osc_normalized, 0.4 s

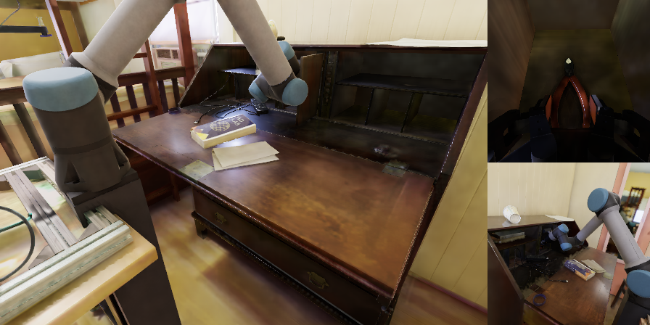R 797 -87 38, 71 1 -70, 1 -100 0, 47. Camera -101 -588 297, 63 61 -48, 69 -73 -3

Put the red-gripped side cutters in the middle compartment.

[0.007, 0.002, 0.002, -0.002, -0.004, 0.014, -0.42]
